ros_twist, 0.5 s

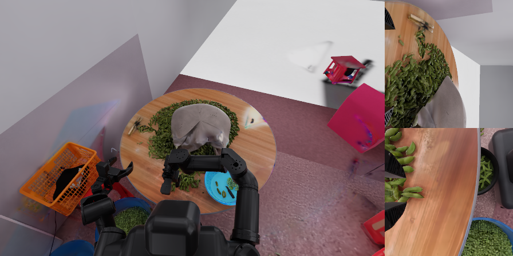R 392 69 82, 0 0 -100, 14 99 0, 34. L 475 332 228, 93 -25 -25, -26 -96 -1, 94. Camera -78 -67 1147, 65 2 -76, 2 -100 -1

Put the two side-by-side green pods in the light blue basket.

right_twist: {linear: {x: -0.001, y: 0.002, z: 0.000}, angular: {x: 0.00, y: 0.00, z: 0.00}}
right_gripper: {position: 0.034}
left_twist: {linear: {x: 0.000, y: 0.000, z: 0.000}, angular: {x: 0.00, y: 0.00, z: 0.00}}
left_gripper: {position: 0.094}
